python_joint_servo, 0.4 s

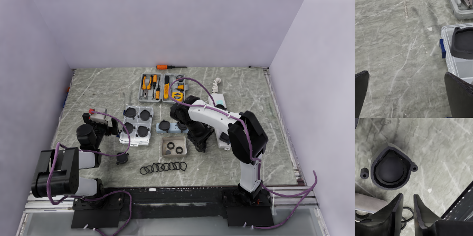R joints 45 110 83 -84 16 100, 207 -118 77, -4 -42 -91, -79 -54 29, 13. L joints 6 79 9 59 14 7, 344 301 89, 97 -14 -18, -16 -98 -7, 88. Camera -185 -1 953, 52 -2 -85, -2 -100 1
right.servo_j([0.781, 1.917, 1.455, -1.458, 0.272, 1.741])
right.gripper.move(0.013)
left.servo_j([0.100, 1.385, 0.163, 1.027, 0.236, 0.124])
left.gripper.move(0.088)

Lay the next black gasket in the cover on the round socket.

right.servo_j([0.921, 1.768, 1.275, -1.239, 0.313, 1.517])
right.gripper.move(0.012)
